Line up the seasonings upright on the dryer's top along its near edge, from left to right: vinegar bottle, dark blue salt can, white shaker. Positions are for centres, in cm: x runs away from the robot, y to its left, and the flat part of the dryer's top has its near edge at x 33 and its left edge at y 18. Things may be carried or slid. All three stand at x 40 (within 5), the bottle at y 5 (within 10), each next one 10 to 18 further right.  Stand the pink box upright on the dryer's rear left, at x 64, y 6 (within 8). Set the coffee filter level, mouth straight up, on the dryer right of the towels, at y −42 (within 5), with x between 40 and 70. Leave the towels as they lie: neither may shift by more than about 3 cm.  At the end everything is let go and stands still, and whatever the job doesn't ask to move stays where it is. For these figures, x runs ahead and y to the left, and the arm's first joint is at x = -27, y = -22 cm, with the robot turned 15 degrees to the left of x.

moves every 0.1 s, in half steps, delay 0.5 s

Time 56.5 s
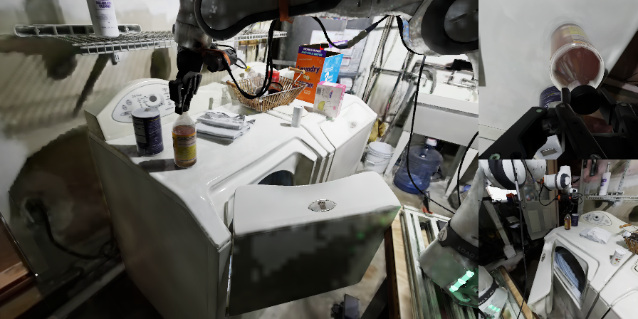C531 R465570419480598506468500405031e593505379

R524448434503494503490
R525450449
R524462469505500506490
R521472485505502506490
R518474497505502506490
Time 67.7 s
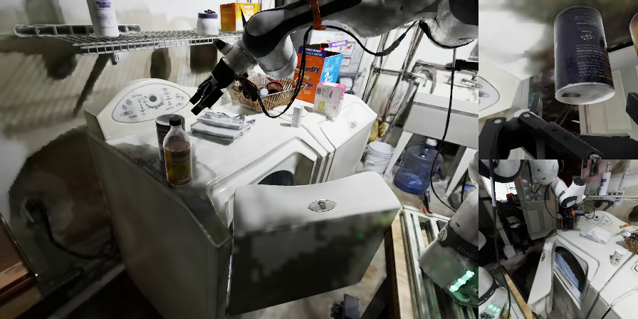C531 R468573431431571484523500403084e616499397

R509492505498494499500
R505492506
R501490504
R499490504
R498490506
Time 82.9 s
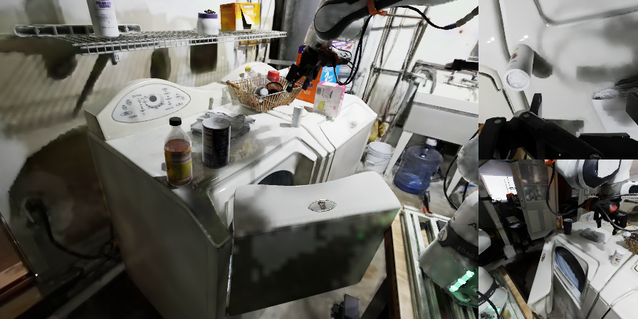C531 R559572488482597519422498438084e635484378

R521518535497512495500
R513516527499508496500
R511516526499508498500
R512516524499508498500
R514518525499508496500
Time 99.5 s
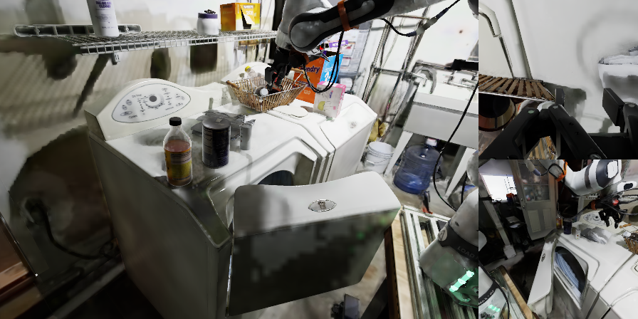C531 R539570500491593536427518434042e626491392

R525490593506506493500
R517496576504504495500
R519496578502504494500
R517496582502504492500
R521494590504504493500
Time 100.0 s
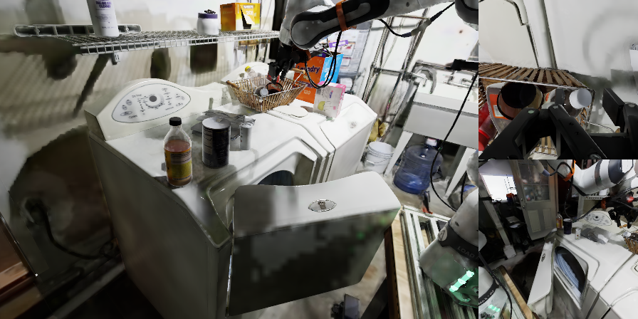C531 R544567512493591540424522438042e626494396

R515498575504502493500
R513502570502502492500
R511504562502502492500
R508502557502502494500
R508502552500500494500
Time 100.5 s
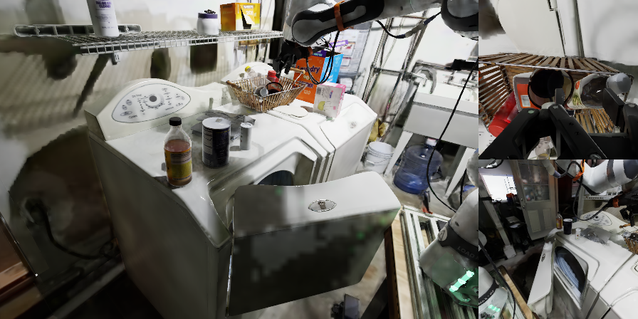C531 R550563525496589545422525443042e625498401

R507504546500500494500
R505506541500500494500
R501510532498498493500
R500512527498498493500
R502512528498498493500
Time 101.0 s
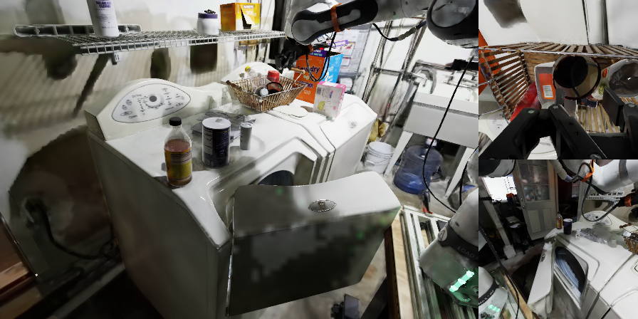C531 R554561535498588548420528447042e624502406

R504510528498498493500
R506510531500498494500
R503512526498498493500
R503514520498498493500
R500514515498498493500
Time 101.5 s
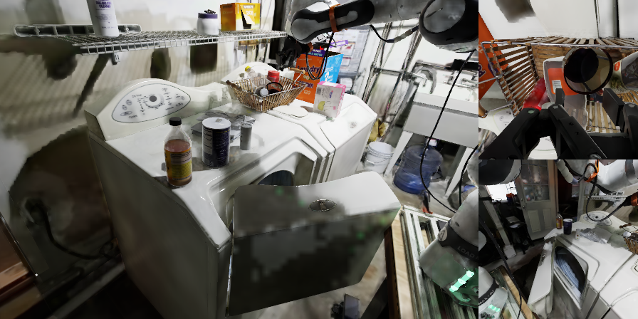C531 R555559540499587549419528449042e623505408

R499514512498498493500
R499514512498498493500
R499514512498498493500
R499512512497498495500
R499504512
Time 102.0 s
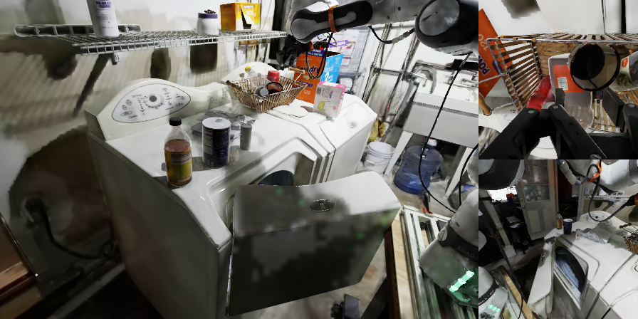C531 R556559542500587550419529449042e623506410

R500498508
R501494504
R500494500
R501496498
R499498496
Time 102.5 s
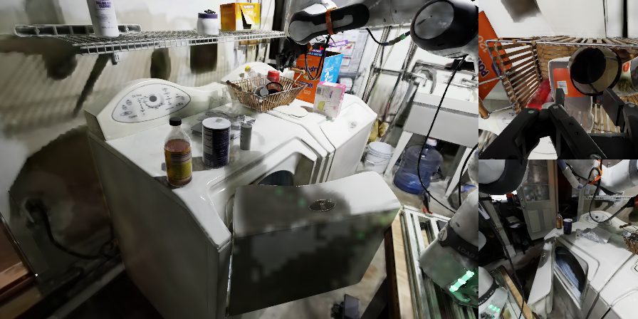C531 R556561543502587549420530449042e621508411

R501500496
R501502496
R501502496
R501502496
R501502496
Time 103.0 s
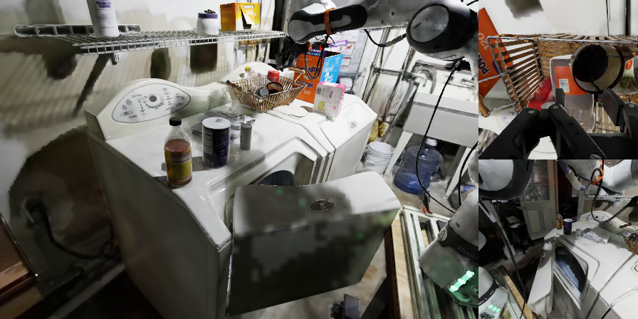C531 R556561544502587549420531448042e621510412

R501502496
R501502496
R501502496
R501502496
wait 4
R502496499
R502514507501500502500
R504530516503500503500
R506556529507500506500
R507576542508500509500
R504564537508500509500
R500568542506500508500
R496562543506500508500
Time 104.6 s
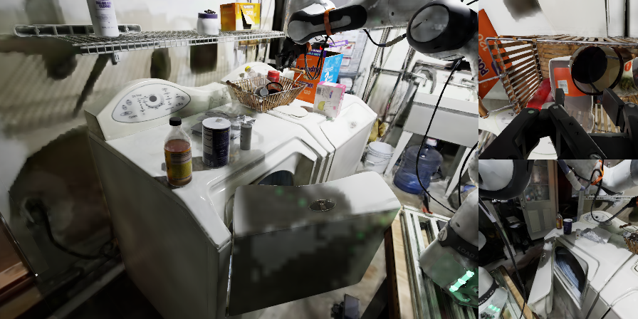C531 R556562544502587549420531448042e621510412

R493556544504502507500
R493552544505502506500
R491544545505502506500
R489534545505502506500
R488522542505502504500
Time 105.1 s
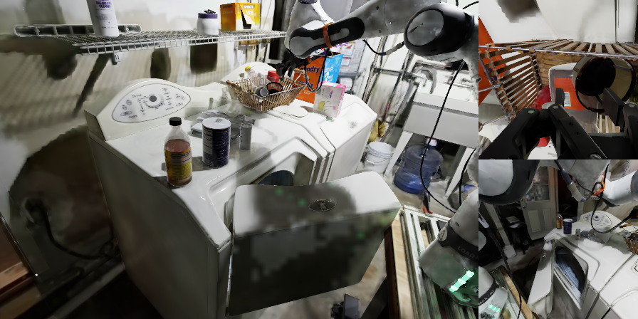C531 R558573548499586550420530448042e622512415

R488518540505502504500
R487516538507502504500
R487516536505502504500
R488516534505500504500
R488516534505500504500
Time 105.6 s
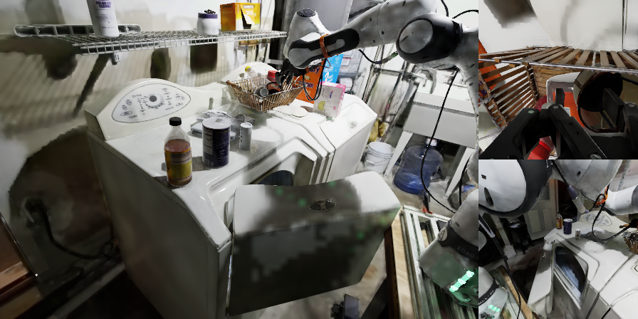C531 R558582552499587550420529448042e621517418

R488516534506500502500
R488514534506500502500
R487508530506500502500
R488506528506500502500
R488502526506500502500
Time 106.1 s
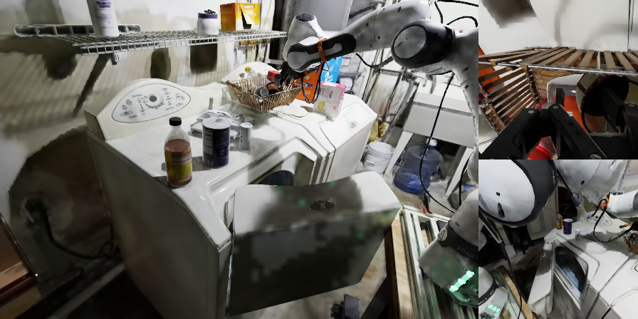C531 R558585554498587550419528448042e621520420

R489500524
R491500522
R491502522
R492502521506500502460
R493498517503500503460
